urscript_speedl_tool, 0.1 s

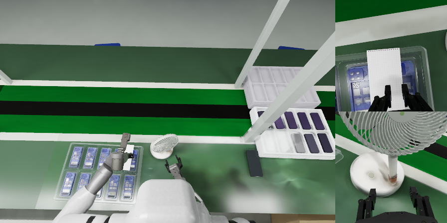R 40 1126 307, -30 32 90, 89 -24 39, 58. L -224 1143 347, 3 90 43, 100 1 -9, 19. Camera 1214, 1 87 49, 100 -1 0

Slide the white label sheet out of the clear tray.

speedl(in_tool([0.023, 0.009, 0.098, -0.06, 0.23, 0.02]), a=5) # right
rq_move(67) # right
speedl(in_tool([-0.008, -0.005, 0.022, 0.04, 0.02, 0.02]), a=5) # left
rq_move(190) # left
